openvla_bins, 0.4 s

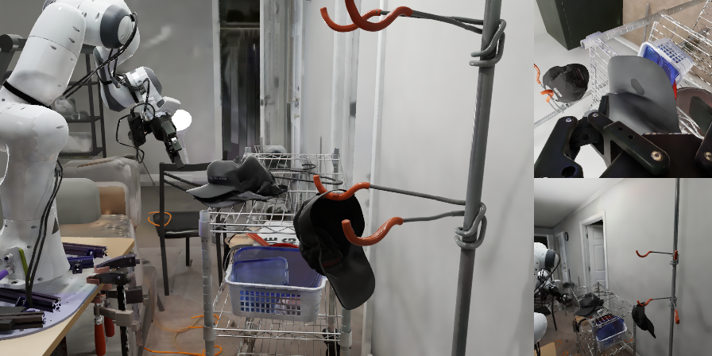R -269 -57 1594, 47 74 -47, -5 56 83, 88. Camera 417, 0 -97 -23

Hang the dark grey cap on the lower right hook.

123 132 135 117 115 126 254
